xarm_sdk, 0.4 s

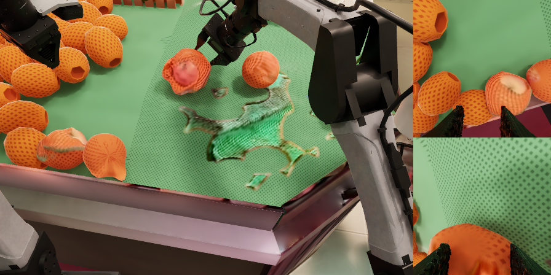R 526 28 106, 27 58 -76, -30 -70 -64, 49. L 362 315 224, 17 2 -99, -59 -80 -12, 32. Camera -84 -8 559, 61 4 -79, 3 -100 -3
right.set_servo_cartesian([526.4, 28.4, 105.6, -139.9, -0.9, -23.9])
right.set_gripper_position(440)
left.set_servo_cartesian([362.0, 315.5, 223.6, -173.2, -6.9, -37.3])
left.set_gripper_position(293)

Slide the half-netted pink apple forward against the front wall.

right.set_servo_cartesian([473.7, 52.1, 128.0, -146.3, -12.8, -7.0])
right.set_gripper_position(432)
left.set_servo_cartesian([361.9, 315.5, 223.5, -173.2, -6.9, -37.3])
left.set_gripper_position(288)
